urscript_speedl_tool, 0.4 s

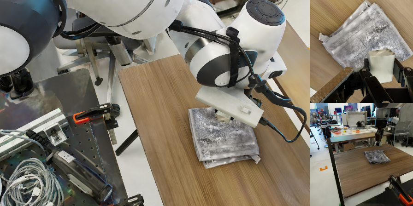R 183 727 418, 0 100 0, -87 0 50, 40. Camera 862, 0 85 52, 100 0 0

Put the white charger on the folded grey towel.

speedl(in_tool([0.001, 0.002, -0.001, 0.00, 0.00, 0.00]), a=5)
rq_move(255)
